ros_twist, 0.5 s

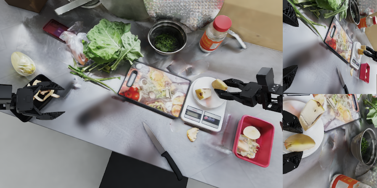R 589 -154 61, 29 65 -70, 91 -42 -2, 42. L 307 444 110, 41 -71 -57, -89 -44 -9, 88. Camera 234 96 771, 28 9 -95, 32 -95 0

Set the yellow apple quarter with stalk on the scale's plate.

right_twist: {linear: {x: 0.001, y: -0.001, z: 0.000}, angular: {x: -0.02, y: 0.00, z: 0.00}}
right_gripper: {position: 0.054}
left_twist: {linear: {x: 0.000, y: 0.000, z: 0.000}, angular: {x: 0.00, y: 0.00, z: 0.00}}
left_gripper: {position: 0.088}
